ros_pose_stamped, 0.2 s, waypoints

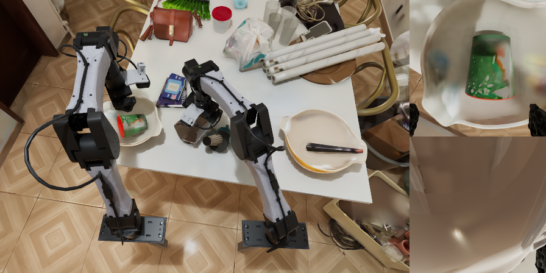R 409 22 58, 1 1 -100, 55 84 2, 93. L 386 282 189, 7 0 -100, -88 -47 -6, 90. Camera -91 6 858, 46 0 -89, 4 -100 1
right_pose: {position: {x: 0.4094, y: 0.0221, z: 0.0584}, orientation: {x: 0.286, y: 0.958, z: 0.007, w: 0.004}}
right_gripper: {position: 0.0933}
left_pose: {position: {x: 0.3860, y: 0.2824, z: 0.1892}, orientation: {x: -0.856, y: 0.517, z: -0.029, w: 0.019}}
left_gripper: {position: 0.0898}

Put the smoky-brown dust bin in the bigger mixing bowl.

right_pose: {position: {x: 0.4057, y: 0.0148, z: 0.0520}, orientation: {x: 0.281, y: 0.960, z: -0.003, w: -0.004}}
right_gripper: {position: 0.0939}
left_pose: {position: {x: 0.3771, y: 0.2801, z: 0.2062}, orientation: {x: -0.855, y: 0.517, z: -0.032, w: 0.023}}
left_gripper: {position: 0.0905}
